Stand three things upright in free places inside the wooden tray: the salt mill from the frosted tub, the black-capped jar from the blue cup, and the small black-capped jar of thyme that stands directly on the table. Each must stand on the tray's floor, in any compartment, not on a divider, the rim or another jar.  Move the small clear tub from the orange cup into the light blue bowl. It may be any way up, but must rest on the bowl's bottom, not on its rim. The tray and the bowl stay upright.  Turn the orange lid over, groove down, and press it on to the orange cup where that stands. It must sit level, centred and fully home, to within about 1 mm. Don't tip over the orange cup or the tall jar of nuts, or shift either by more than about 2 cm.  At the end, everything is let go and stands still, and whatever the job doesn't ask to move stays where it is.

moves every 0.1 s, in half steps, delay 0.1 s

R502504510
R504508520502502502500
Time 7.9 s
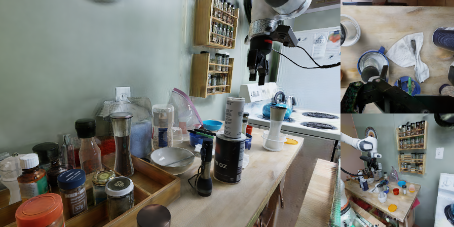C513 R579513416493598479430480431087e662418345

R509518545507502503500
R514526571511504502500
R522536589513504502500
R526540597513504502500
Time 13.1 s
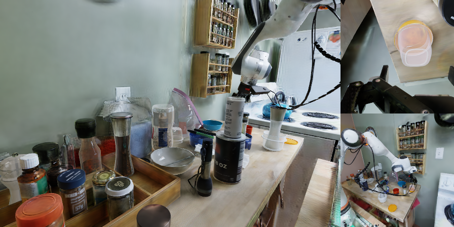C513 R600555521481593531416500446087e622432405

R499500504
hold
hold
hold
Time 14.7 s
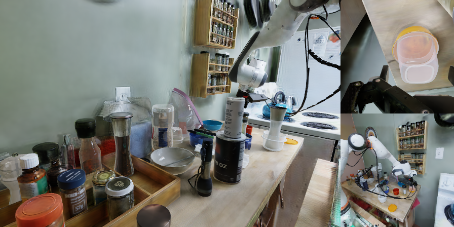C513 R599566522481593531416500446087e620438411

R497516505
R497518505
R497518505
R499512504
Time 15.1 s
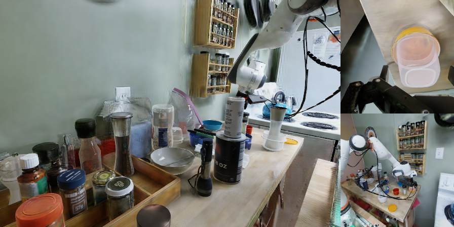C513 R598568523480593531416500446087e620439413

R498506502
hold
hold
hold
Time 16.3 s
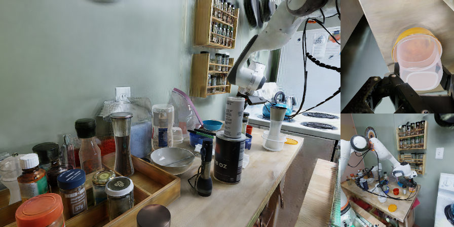C513 R598569523480593531416500446056e620439413

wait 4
R500496498
R500492498
R502484498
R501474496
R501454496
R501438496
R503434493
R502438487
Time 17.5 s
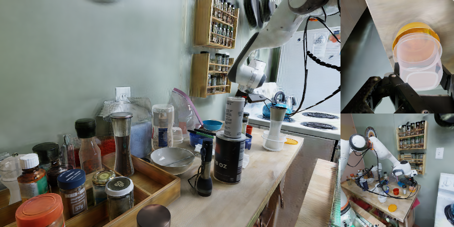C513 R598563525479592534416501446056e620438412

R502458481494500499490
R503476477493500497490
R505490474491502498490
R507498474491502498490
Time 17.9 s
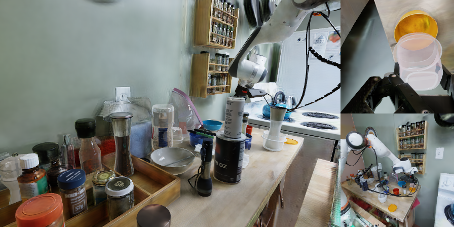C513 R597558526479591534416501445056e621436409

R505498474491502498490
R505498476491502498490
R504496479494502499490
R503494485
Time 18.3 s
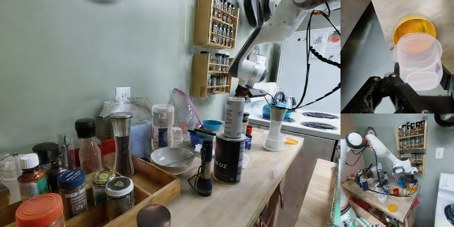C513 R598558524480593532416500446056e621435409

R502494491
R501496496
hold
hold
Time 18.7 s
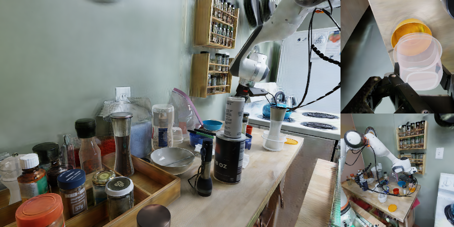C513 R598557523480593531416500446056e621434407

R498502502
R499502504
R499502504
R499502504
R499502504
R499502504
R499502504
R499502504
R499502504
R499502504
R499502504
R499502504
R499502504
R492500500
R483500495
R460496482
R441492471
R427488460
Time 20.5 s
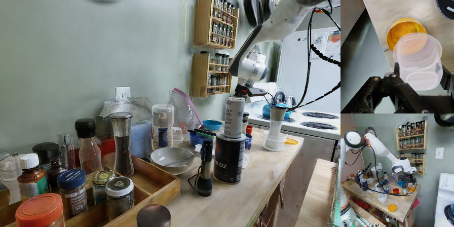C513 R593557521479593530416499445056e620434406

R423484452
R428482449
R432478445
R436476444
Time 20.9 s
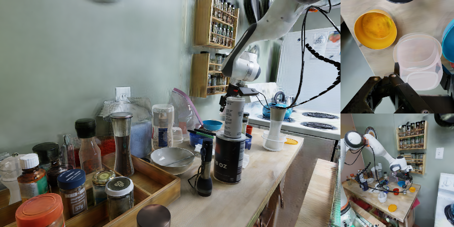C513 R579557516479593530417499445056e615433403

R435476442
R458480455
R458492455
R456504454
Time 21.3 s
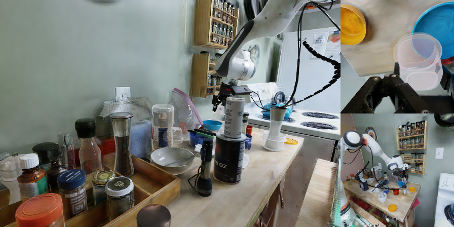C513 R568555509479593530417499445056e612432399

R463506460
R466524464
R474536473
R484544481
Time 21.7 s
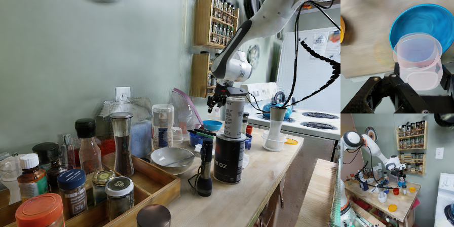C513 R561558504479593530417499445056e609433398

R492548489
R497546495
R500540498
R500534500
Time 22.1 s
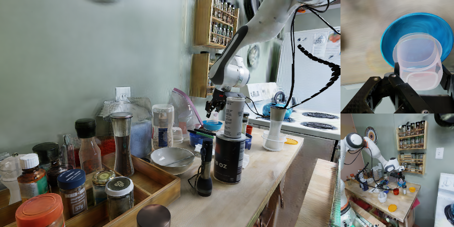C513 R559565502481593530417500445056e607435399

R501526504
R501518506
R501516506
R500516508
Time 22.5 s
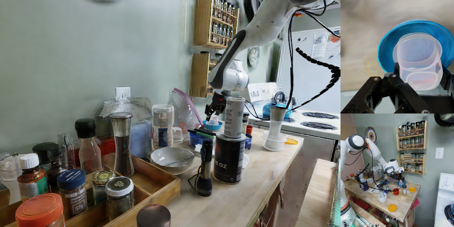C513 R559568501481594530416500446056e606437401

R500518508
R500516508
R500512510
R500506510
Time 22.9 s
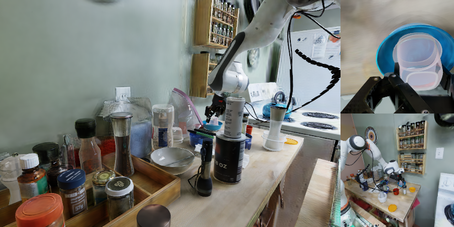C513 R559570501481594530416500446056e605438402

R500502510
R500500510
R498500511
R500500508
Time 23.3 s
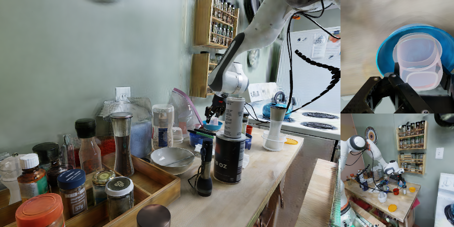C513 R559570501480593531416500446056e605438402

R499502506
hold
hold
hold
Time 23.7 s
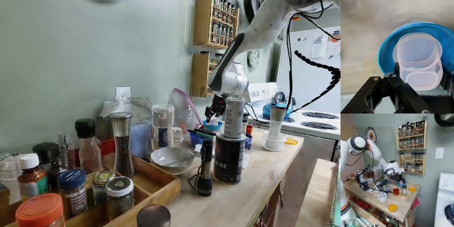C513 R559571502480593531416500446056e605439403

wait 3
R502504498
R501512496
R501514496
R501514496
R501510496
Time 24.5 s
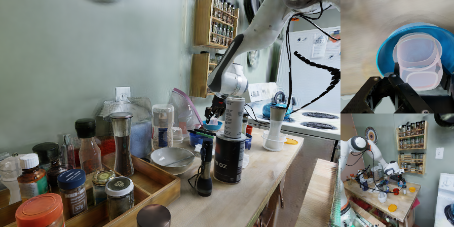C513 R559571502480593532416500446056e605439403

R503512495
R503512495500500498521
R503510495500500498521
R503510495500500498521
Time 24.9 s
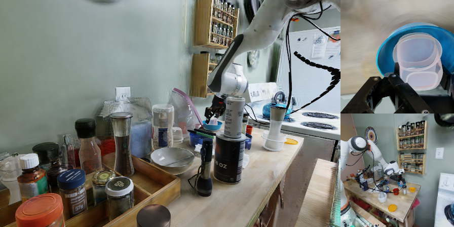C513 R559572502480593532416500446064e605439404

R501508496500500498513
R499504496
hold
R498496498
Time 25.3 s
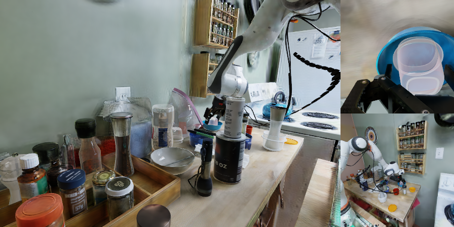C513 R559573501480593531416500446077e605440404

R498496498
hold
hold
R504496501
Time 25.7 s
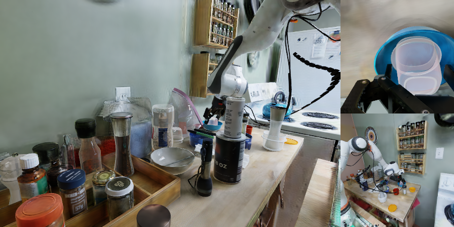C513 R559573501480593531416500446077e605440404

R504498501
R504488501
R502480500
R501456496
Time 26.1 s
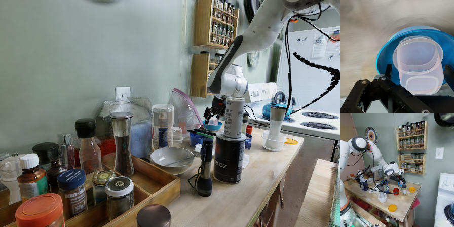C513 R559573502480593532416501446077e605439403

R500436490
R506414470494498499500
R512402451489496496500
R526396419484492493500
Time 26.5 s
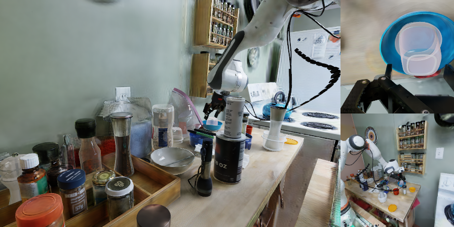C513 R558563503481592533416503445077e606435398

R536398395480492492500
R541416379480492492510
R544432375480492492510
R544446377480490490508
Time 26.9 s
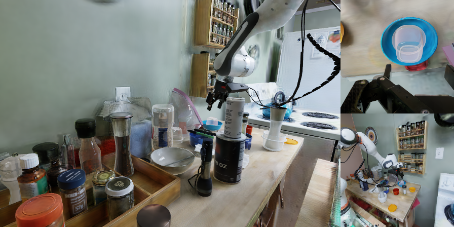C513 R562549493484595527419503441088e614426389

R544458377480490490500
R545464379480490490500
R544468383482492491500
R544474383482492491500
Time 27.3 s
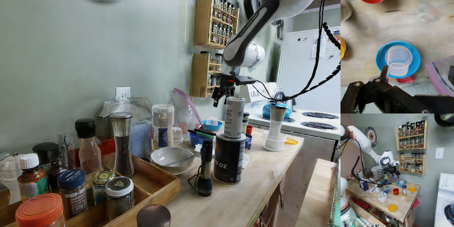C513 R566544478489598518422503437087e624420381

R543480381482490489500
R544484383483490489500
R542490385484490491500
R539494390486492491500
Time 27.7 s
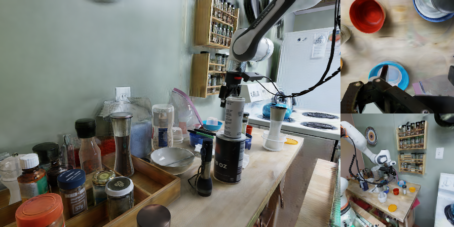C513 R571543464494599510426502433087e633417376

R535498399486492493500
R529496421489494494500
R525496432491496496500
R523494442493496495500
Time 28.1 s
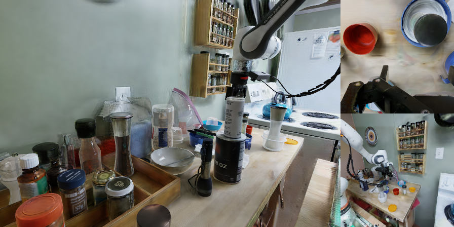C513 R575544454497600505428501430087e639416372

R520496447493496495500
R519494453495498495500
R518494458495498495500
R515492464
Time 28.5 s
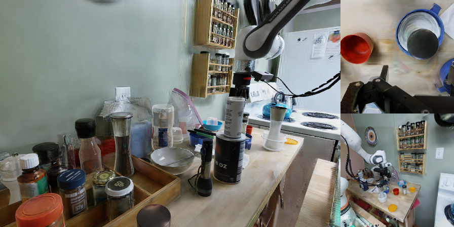C513 R576544449498600502429500429087e642415371

R516492466
R516492466497498496500
R518494466
R514492471
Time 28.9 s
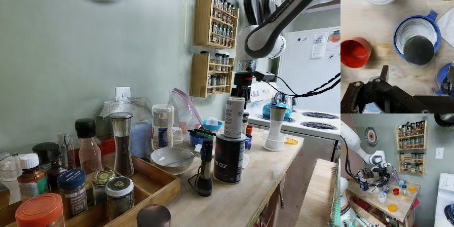C513 R577545446499600501430500428087e643415370

R513492475
R512490481
R511490483
R511492485
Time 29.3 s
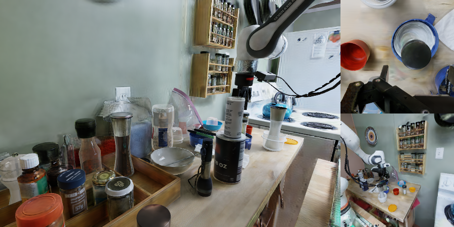C513 R577545445499600501430500428087e644415369

R511492485
R510492488
R509494492
R505496497
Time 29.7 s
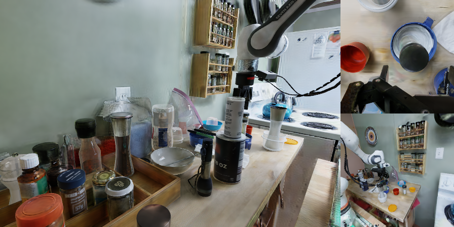C513 R578544443500600501430500428087e645415368

R504498501
hold
hold
hold
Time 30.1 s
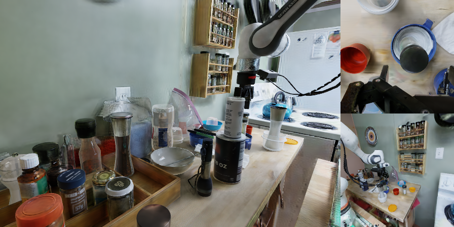C513 R579543443500600501430500428087e646415368

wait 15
R496508503
R496516503
R496536503
R495556505
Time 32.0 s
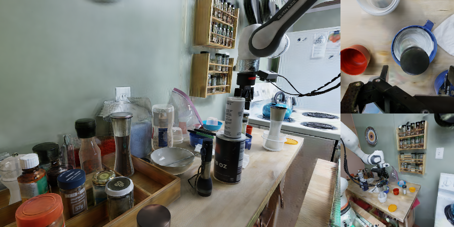C513 R579545443501600500430501428087e645415368

R493568504
R494574499
R493566497
R493552495
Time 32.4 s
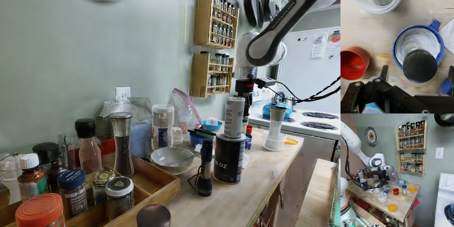C513 R579554444502600501430502429087e638416372

R493536495
R493522495
R493512495499498506460
R493506495499498506460
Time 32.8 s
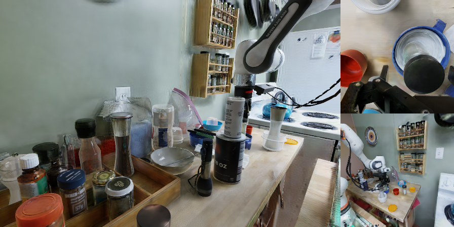C513 R579558444503600501430503429086e634416374

R493504495499500506460
R493502495499500506460
R493502495499500506462
R495504495499500504472
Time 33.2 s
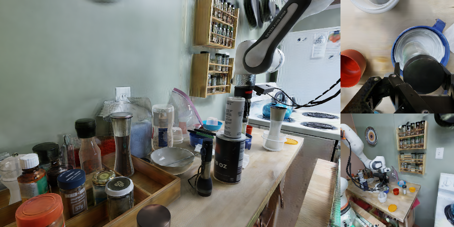C513 R579558444502600500430502428053e633416374

R499504496498500502478
R501504496500500502478
R501504494500500502478
R501504494
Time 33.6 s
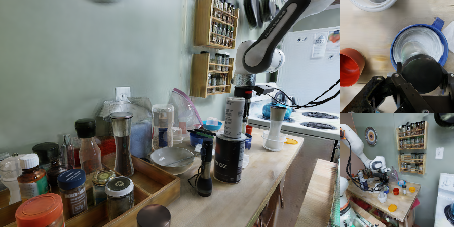C513 R578558444500600500430500428050e634416375

R503504493
R503504493
R503504493
R503492493
R503478493
R503454493
R503428493
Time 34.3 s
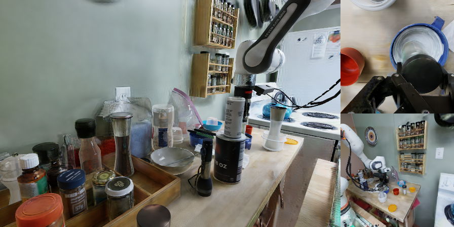C513 R578558444500600500430500428050e635416374

R505418493
R505416495
R508434498
R511452502
